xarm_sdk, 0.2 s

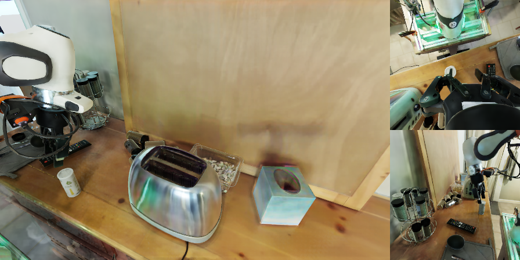R 268 -17 126, -29 9 -95, 25 97 2, 69. Camera 81 -555 536, 74 34 -57, 45 -89 5
arm.set_servo_cartesian([268.2, -17.3, 126.4, 179.0, -17.7, 166.0])
arm.set_gripper_position(675)

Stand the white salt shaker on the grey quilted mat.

arm.set_servo_cartesian([276.8, -42.0, 126.2, 179.8, -19.1, 166.3])
arm.set_gripper_position(677)
